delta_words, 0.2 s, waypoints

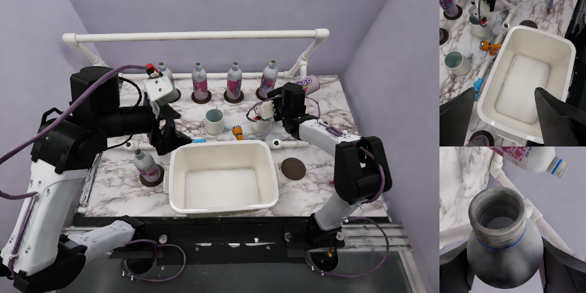R 270 678 619, -1 45 89, -37 -83 41, 64. L -89 451 310, 84 38 39, 42 0 -91, 74. Camera 855, 0 87 49, 100 0 0

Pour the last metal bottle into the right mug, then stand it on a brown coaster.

R away 1 tipaway 1 close 7 L right 0 close 1
